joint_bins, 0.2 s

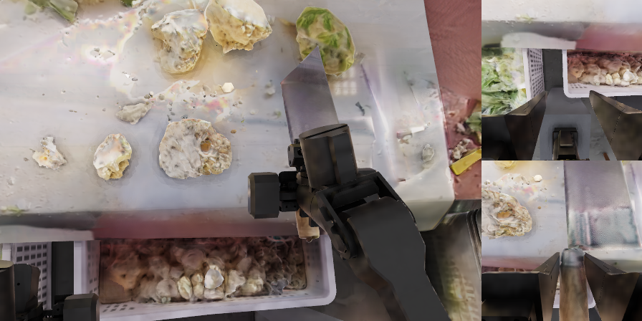R joints 17 82 69 -54 6 14, 317 -156 156, 39 0 -92, 2 -100 1, 24. L joints 1 48 42 -70 0 0, 152 234 114, 26 0 -97, 1 -100 0, 56. Camera 204 31 779, 23 -15 -96, -5 -99 14

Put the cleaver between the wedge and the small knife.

129 133 122 140 128 128 0 128 128 128 128 128 128 166
